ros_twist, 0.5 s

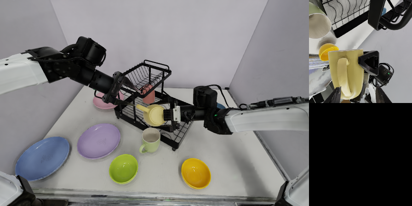R 259 7 227, 3 99 -14, -70 -8 -71, 81. L 273 78 299, 12 -80 -59, 64 -39 66, 48. Camera -90 4 591, 76 0 -66, 2 -100 1

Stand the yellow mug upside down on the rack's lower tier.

right_twist: {linear: {x: 0.000, y: 0.001, z: -0.002}, angular: {x: 0.01, y: 0.01, z: 0.00}}
right_gripper: {position: 0.040}
left_twist: {linear: {x: -0.002, y: 0.022, z: 0.018}, angular: {x: -0.01, y: 0.00, z: 0.01}}
left_gripper: {position: 0.048}
